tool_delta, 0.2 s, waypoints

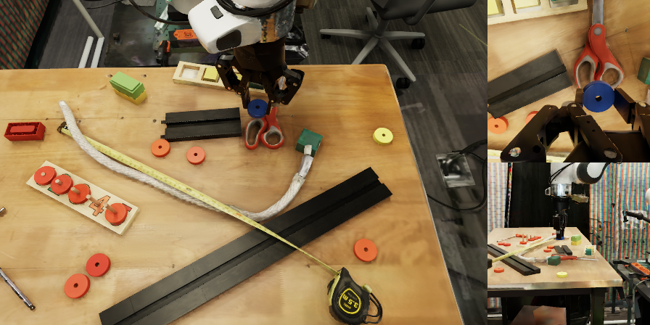R 22 443 348, 2 100 -1, 94 -2 -33, 35. Camera 541, -1 89 46, 100 1 0

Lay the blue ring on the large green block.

R500561515503499501465
